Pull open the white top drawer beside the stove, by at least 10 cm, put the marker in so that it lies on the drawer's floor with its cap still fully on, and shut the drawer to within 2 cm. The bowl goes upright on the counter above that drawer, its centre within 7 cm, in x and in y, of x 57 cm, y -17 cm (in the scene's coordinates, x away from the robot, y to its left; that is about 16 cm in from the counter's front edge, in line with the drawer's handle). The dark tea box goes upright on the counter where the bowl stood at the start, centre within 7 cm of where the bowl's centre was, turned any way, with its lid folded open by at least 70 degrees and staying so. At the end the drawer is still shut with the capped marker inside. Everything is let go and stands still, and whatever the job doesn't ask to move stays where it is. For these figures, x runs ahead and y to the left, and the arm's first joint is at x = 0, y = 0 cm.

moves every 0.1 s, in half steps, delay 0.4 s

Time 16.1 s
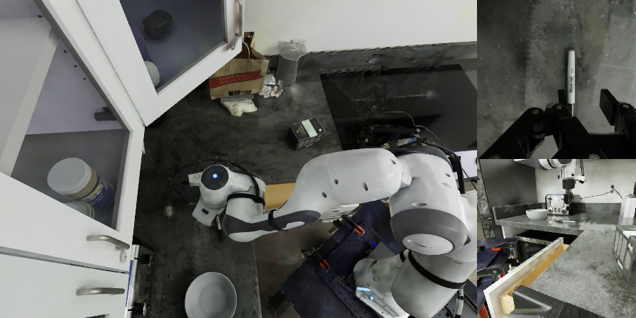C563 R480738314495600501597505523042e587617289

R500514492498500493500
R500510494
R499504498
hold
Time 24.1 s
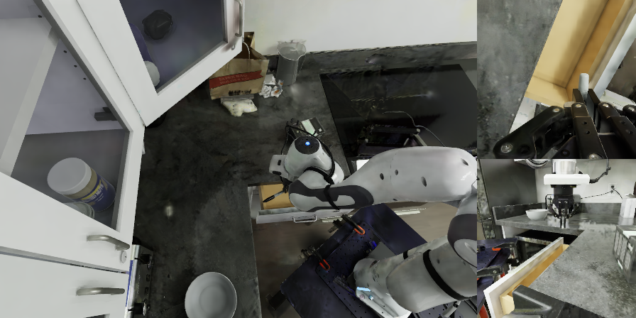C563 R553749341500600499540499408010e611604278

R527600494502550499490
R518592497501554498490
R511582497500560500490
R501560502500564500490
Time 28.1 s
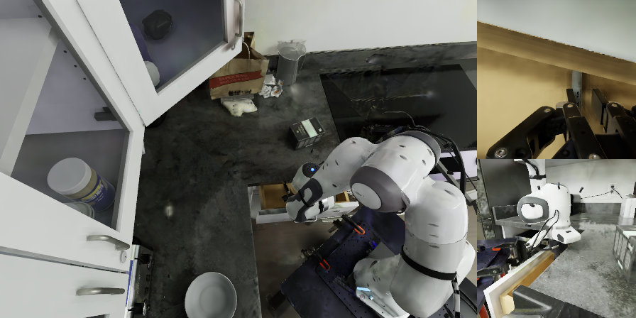C563 R565796345499600500406500466024e588628307

R514330439498502493500
R520336418498506487500
R528374379501510477500
R535412350503512470500
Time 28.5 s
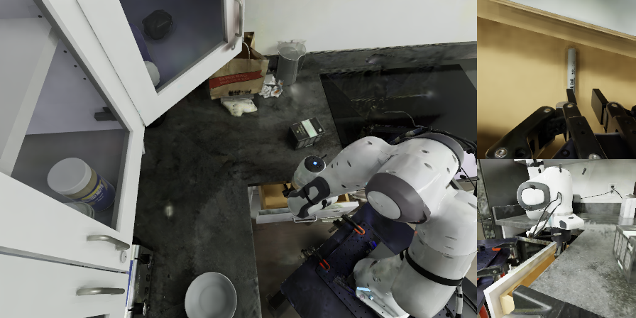C563 R564780347499600502406500466024e594618297

R542452333507514462500
R547476330508514459500
R546508349510514461500
R542532367512514462500
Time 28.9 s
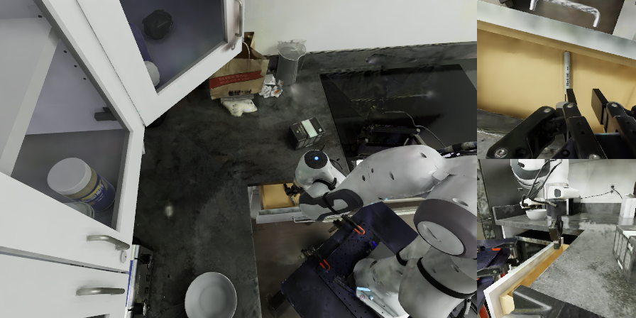C563 R565761337509599504405510469024e604607281

R537564411511510472500
R530592449511508478500
R525614480508506486500
R515630498507504492500
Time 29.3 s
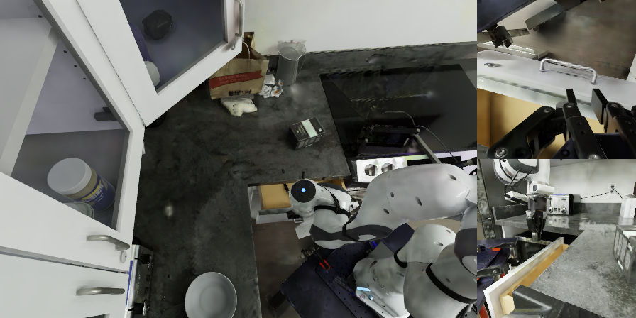C563 R569761313528596506407529477024e607604274

R508636509506504494500
R503636518506502494500
R499612539506500494500
R497586560506498495500
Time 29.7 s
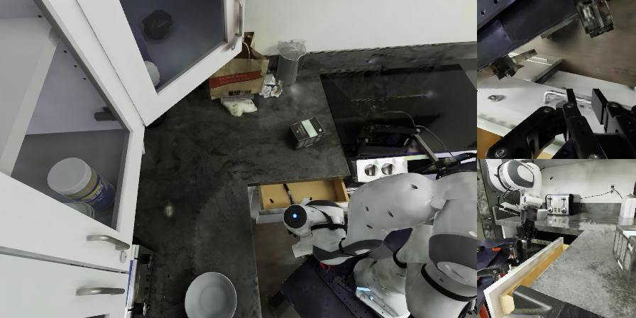C563 R572774305534593509408535482024e595609277

R496552561506498495500
R496526553
R498510541
R500500535
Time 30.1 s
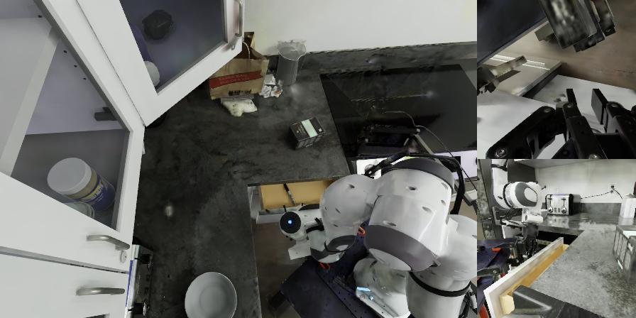C563 R573791308536593509408537485024e578620283

R501498544
R503498553
R502498582509494498500
R501498613517494499500
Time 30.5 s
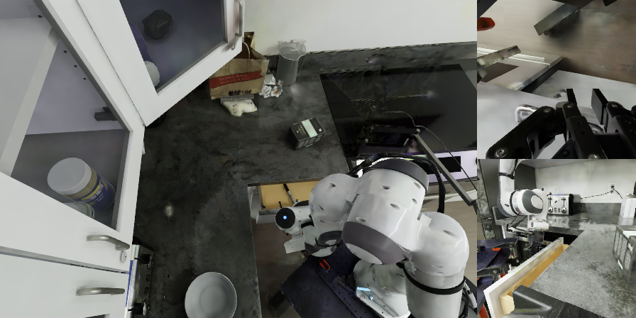C563 R571794313536593511408538487024e573625286

R498498639525494499500
R497498656530494497500
R496498660532496497500
R492498658534496498500
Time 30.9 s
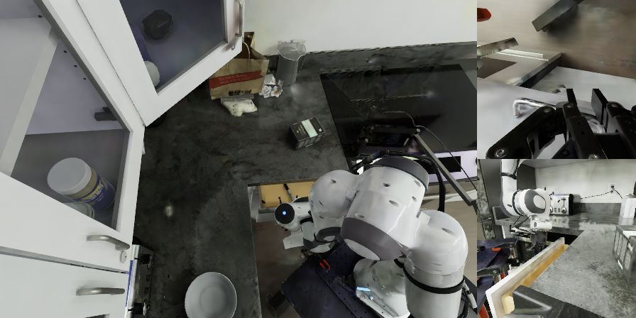C563 R570794319535593512408536487024e573627287

R492498636526496497500
R493498613518496495500
R495498586512496495500
R497498566507494496500
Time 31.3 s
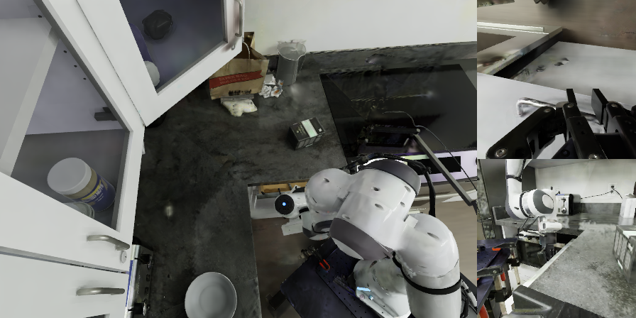C563 R569794338534591524407536492024e569631287

R500496550504494495500
R502494542503494497500
R502492536501494496500
R503492532501494496500
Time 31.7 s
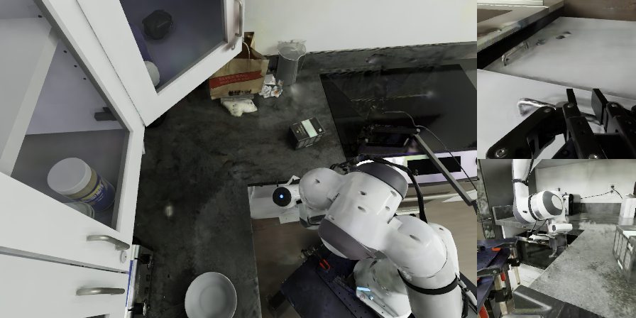C563 R568795350534589530407537495024e566635288

R503492530501494496500
R502492528501494496500
R504492499502494494500
R509492471502494494500
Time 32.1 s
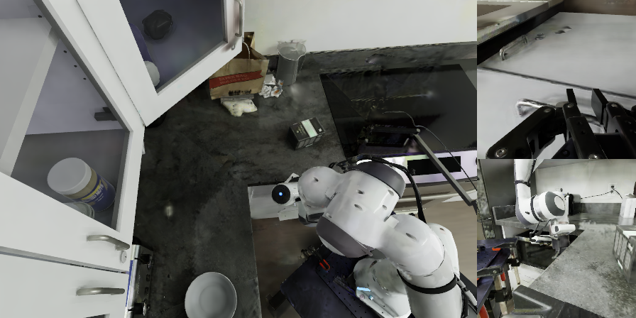C563 R568795353534589530407537496024e565636289

R509492471502494494500
R509492476501494496500
R510490488
R511488499
R511488503
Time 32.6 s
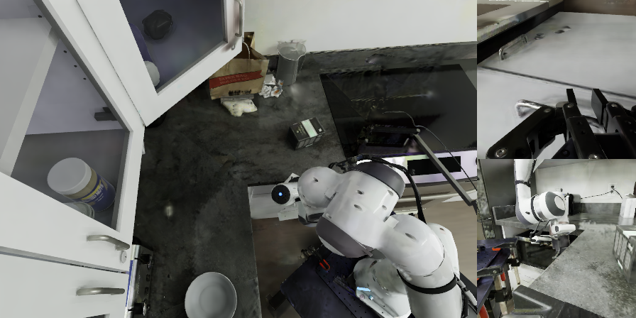C563 R568795351534589531407537494024e565636288

R510490501
R509490498
R503492497
R501494496
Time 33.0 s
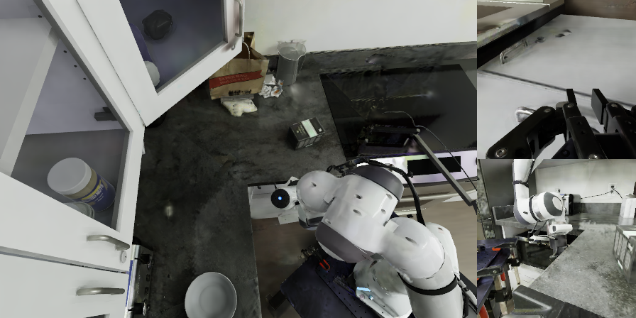C563 R568795349534589531408538493024e564636286

R499496498
R498496499
R500496500
R500496500
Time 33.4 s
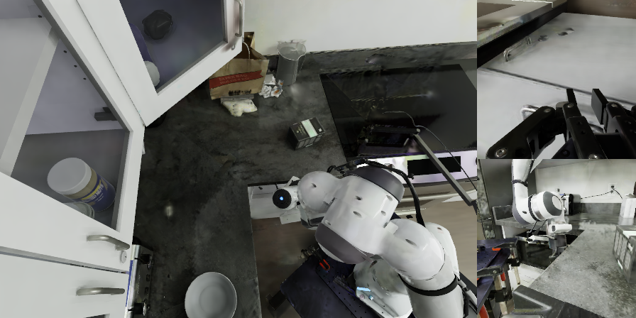C563 R569795349535588532408539493024e564636286

hold
hold
hold
hold
hold
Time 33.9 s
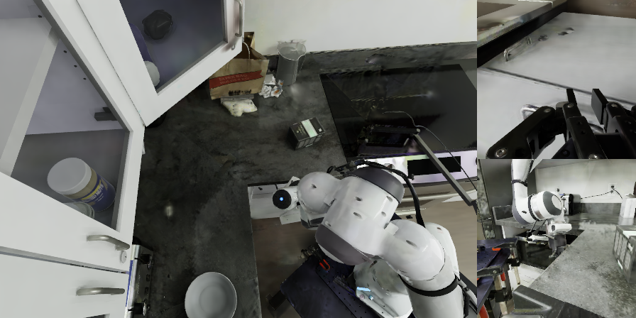C563 R569794349535588532408539493024e564635285

hold
R502478486
R503454470
R505418464491496502500
R508388461486494506500
R512362468474488509500
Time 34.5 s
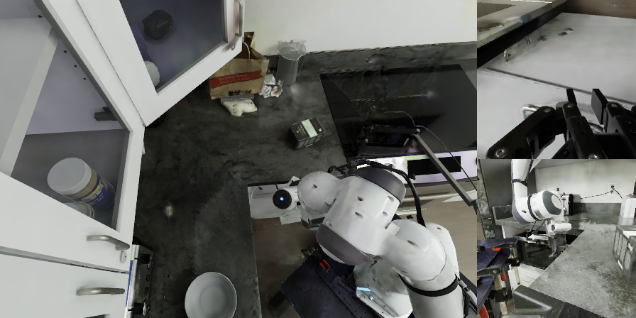C563 R569794349534588532408538493024e566633285

R518346476467486513500
R519338479462484516500
R519334479459482517500
R520338483461480518500
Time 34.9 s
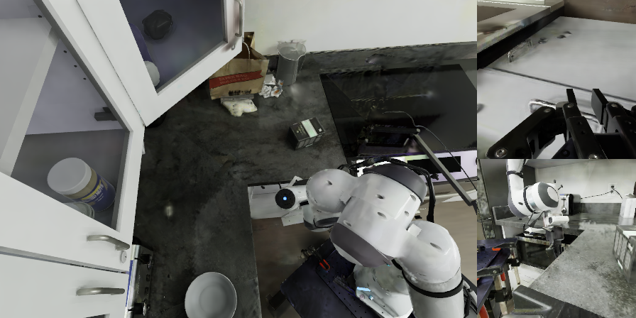C563 R568783345531591529407535488024e576623283

R521346487461478519500
R528384523473480521509
R535420559482484524509
R542466590496488522515
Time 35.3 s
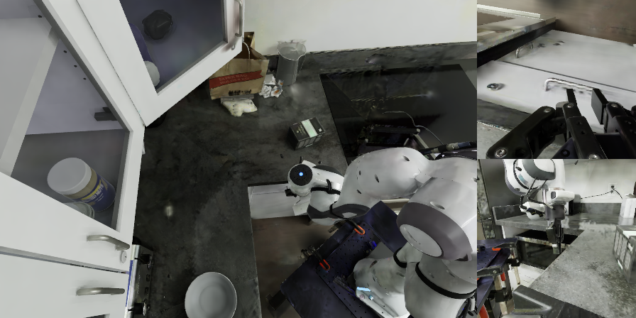C563 R571761345522597514406525476024e602608282

R546498610503492518507
R538516629509494517514
R534526642512494516507
R534532650513494512514
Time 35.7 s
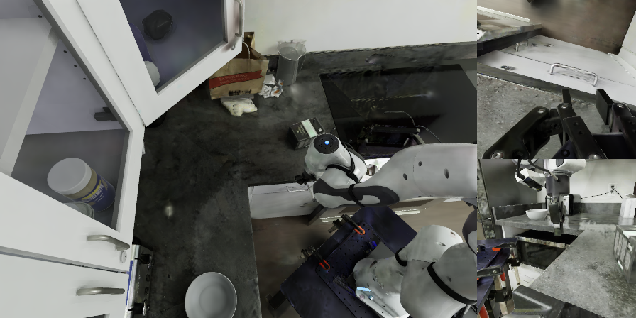C563 R576745352509599506406510467034e618602276

R536536657515494511507
R522534620511494505507
R508530578506496500500
R493526544
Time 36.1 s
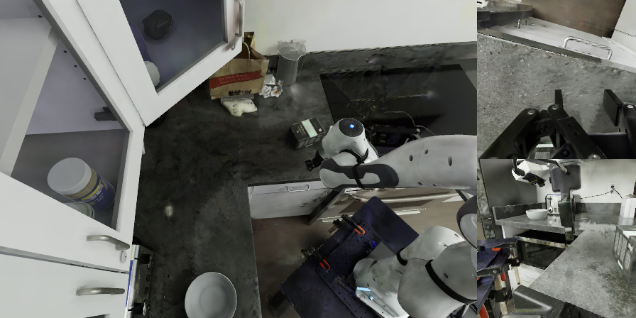C563 R583745369496599511406500466049e617604280

R483518528
R485514523
R487512521
R492512519
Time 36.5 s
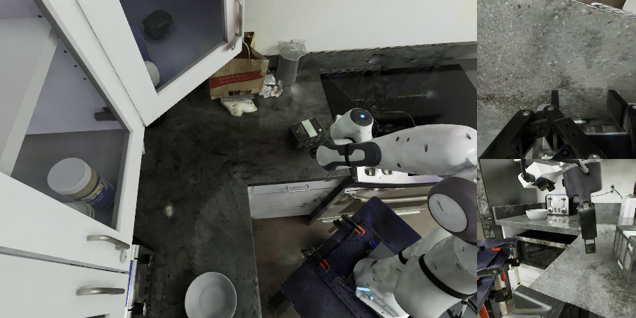C563 R588747381494599515406500465056e612606287

R496512513
R500508508
R501504504
hold
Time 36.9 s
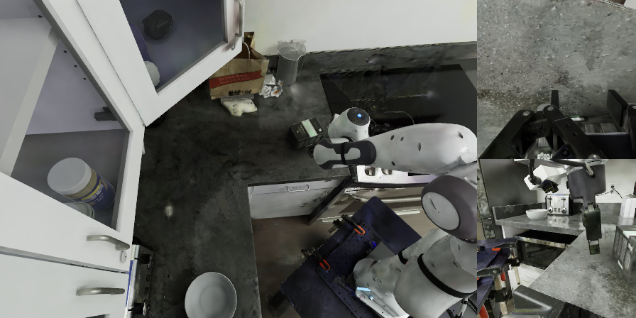C563 R586748383494599516407500464056e610607288

R501496498
R499494496
R499496496
R499496496
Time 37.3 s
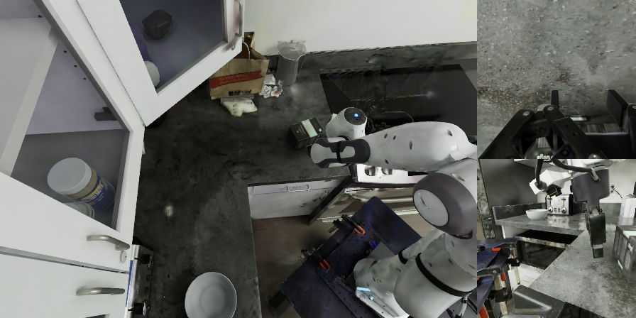C563 R586750384494599516407501464056e608608290

R499496496
R499496496
R499496496
R499496496
R492498514
R486500533
R478502552
R476508564
R475518576
R473524582495498496500
R470526591495498496500
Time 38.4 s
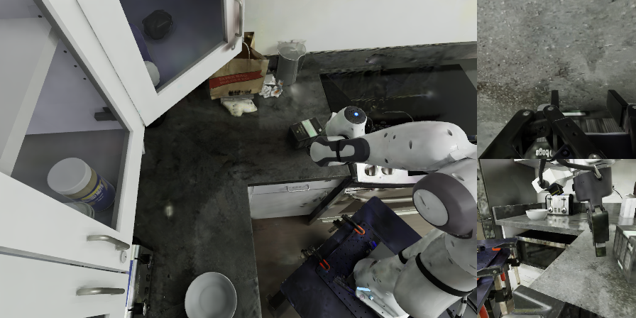C563 R584748387493598518407500464056e607609291

R467526596493500496500
R464524600493500496500
R463524602493500496500
R467524588495500496500
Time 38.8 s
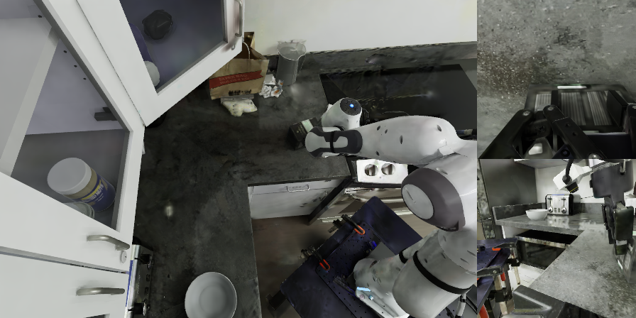C563 R580747397492598519407500464056e604612296

R474526574495500496500
R484526547495500496500
R489524528492500498500
R494520513492502498500
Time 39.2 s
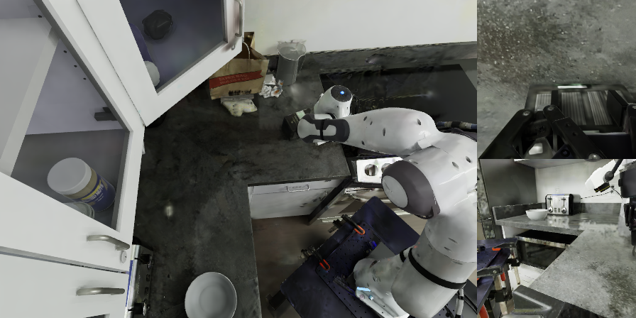C563 R575747410493598519407500464056e600618302

R496518507494502498500
R496516505494502498500
R497516503494502498500
R497516503
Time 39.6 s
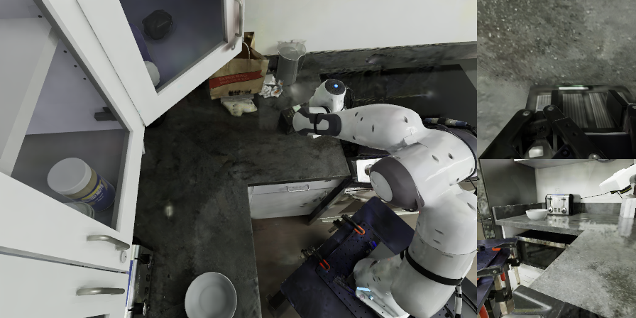C563 R573748416493598519407500463056e597621306

R499512504
R499508502
hold
hold
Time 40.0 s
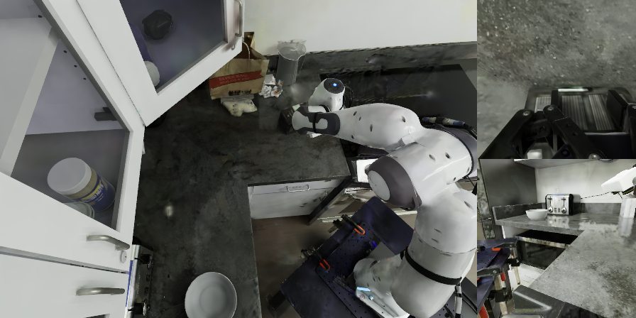C563 R573749416493598517407500463056e597623307

R501496498
R501496498
R502496499
R502496499
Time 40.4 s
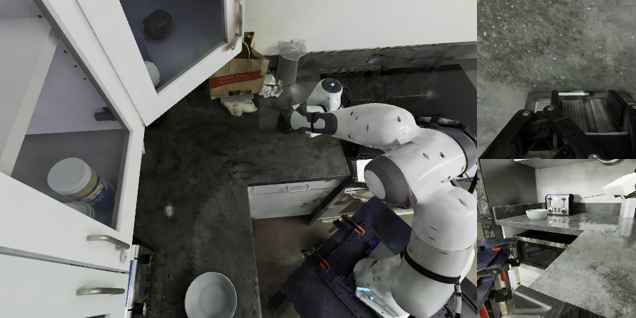C563 R573751416494599516407500464056e596624308

R502496499
R503496497
R501496496
R501496496
R510472474
R517446451
R514418419
R506398389
R486398360498486499500
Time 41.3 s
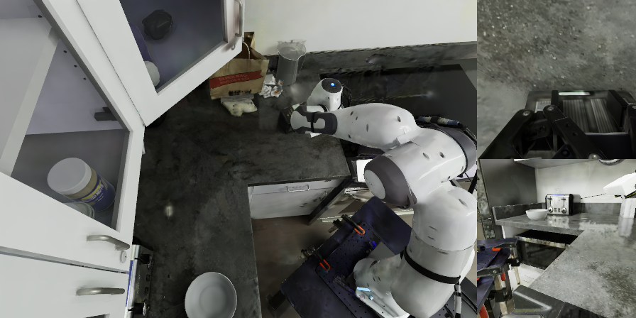C563 R573750417494598516407500464056e597622307

R469406340499472498500
R450436328499446496500
R437464322500426494500
R430488324502412494500
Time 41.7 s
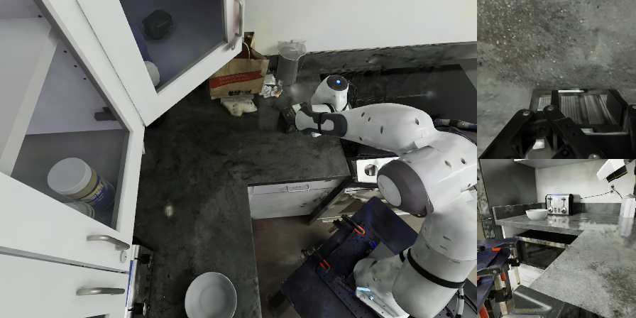C563 R573738409495598517407501464056e601615298

R428498330502404494500
R428502338504398493495
R428500344506396494495
R427498346507396496495
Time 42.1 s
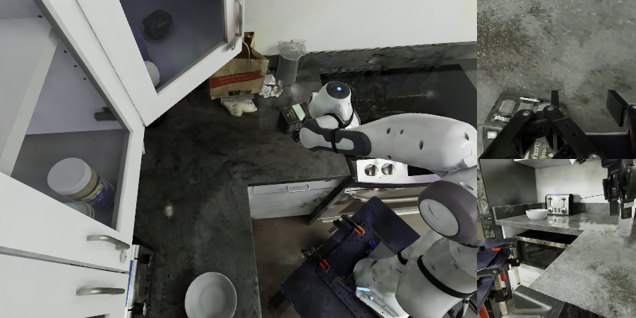C563 R564730386493599514422503438056e610606285

R427496348507396496500
R429496349509396498500
R431496349511396499500
R433498348511396499500
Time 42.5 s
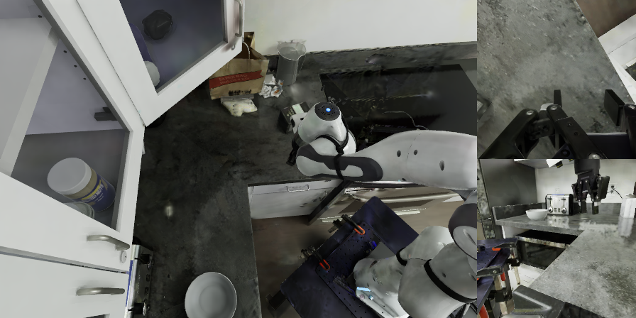C563 R551731363492599509461505408051e615603277

R435498349510396501500
R435498349511396503500
R436498351511396505500
R437498349512396508495
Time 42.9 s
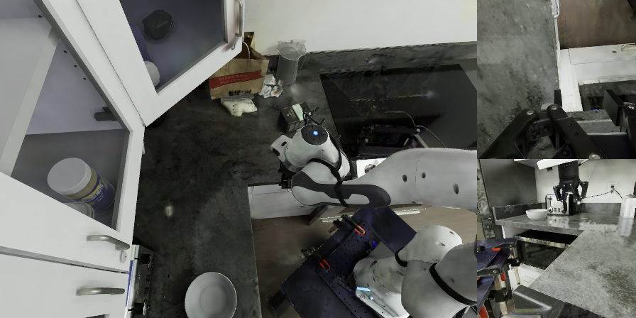C563 R539731340491599506512507401050e618601271

R437498349512396508495
R438498347510398509494
R438498345509398511500
R438500345509398513500
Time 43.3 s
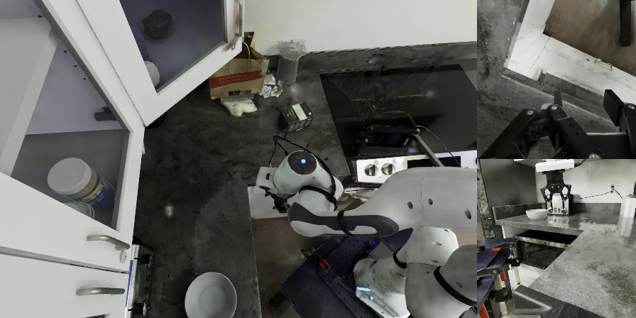C563 R528731317490599504559509420049e620601267

R438500345507398512500
R438502345507400512500
R436504347507402512500
R431510354507416511500
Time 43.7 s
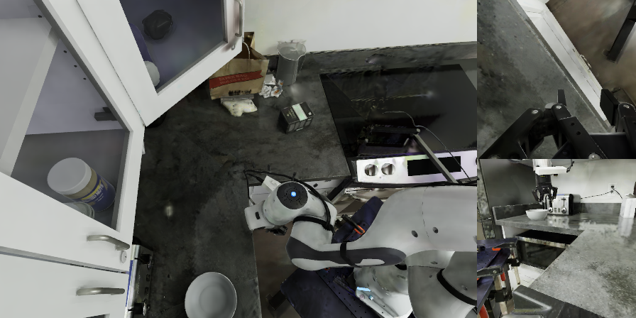C563 R519731294487599501591512460043e620601264

R426516358505430510500
R425526369504452507500
R423532374502468507500
R440530415501482504500
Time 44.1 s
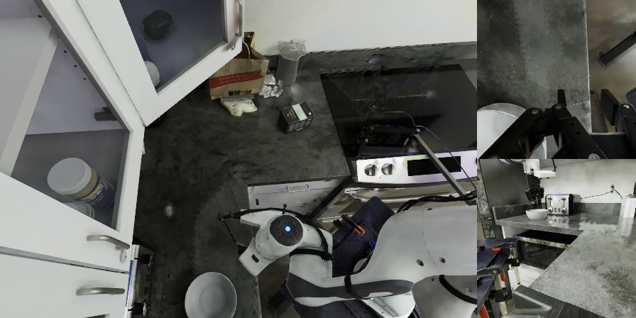C563 R511731270484599497598516507043e617601262

R456524451501490504500
R470516482
R477508493
R481506494500500506500
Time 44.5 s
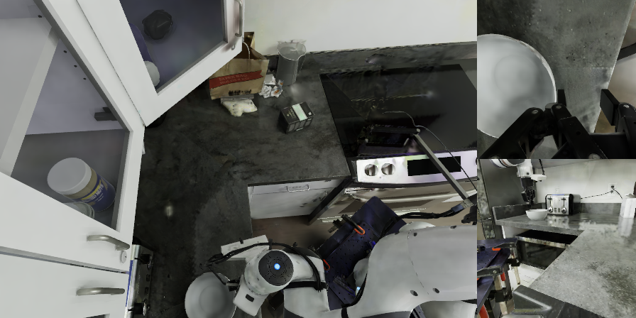C563 R504733251484599495595517528043e611602260

R483504495500500506500
R487506494
R492506493
R495504494
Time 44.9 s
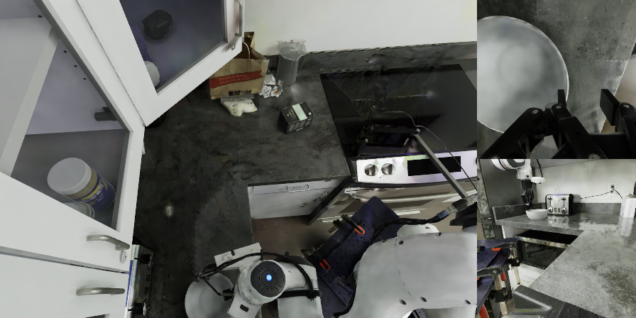C563 R501734249484599495594517529043e607603259

R497502495
hold
hold
hold
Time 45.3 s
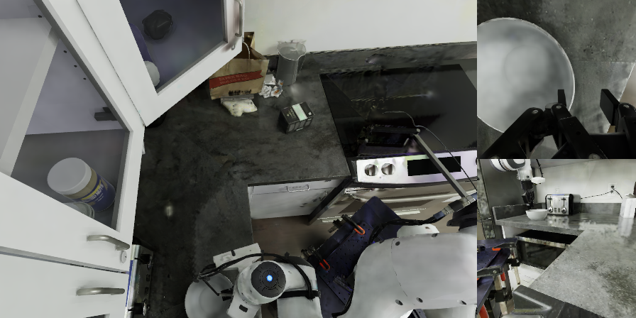C563 R500735249482598495594519529043e606603259

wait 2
R492528500500500500495
R482558499500500500495
R482568499
R484568497
R486550498
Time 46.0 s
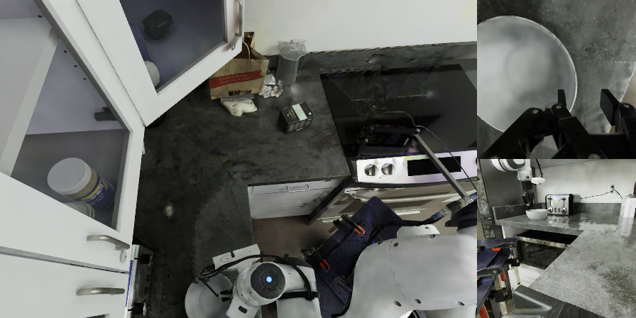C563 R499735249481598495594519529042e604603258

R488530498
R490516499
R492506500
R496502501
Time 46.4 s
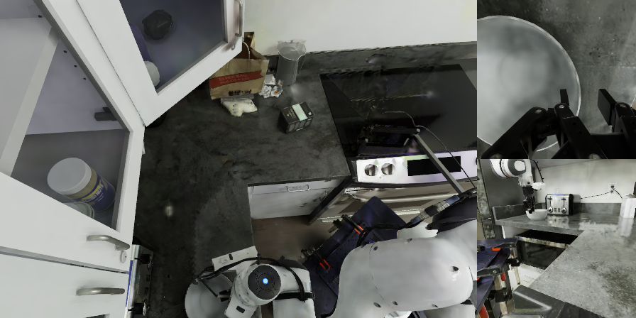C563 R498745248482598495594519528038e598605258

hold
R498502501498498499462
R498502501498498499462
R499502502498498499464
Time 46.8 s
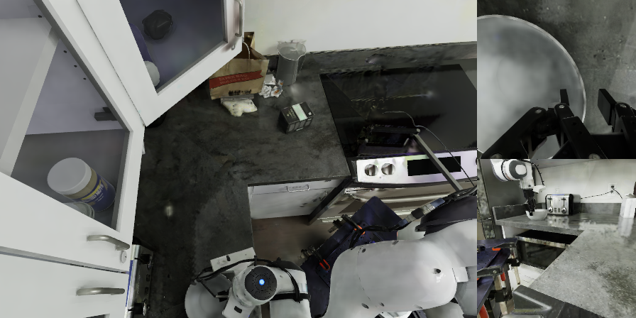C563 R497746248482598495594519528038e595607257

R499502502500496500474
R501500504500496500484
R499500504500498500494
hold
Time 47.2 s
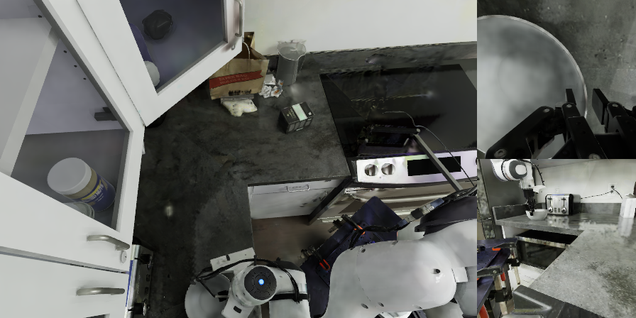C563 R497746248482598495594519527016e595607257

hold
hold
hold
hold
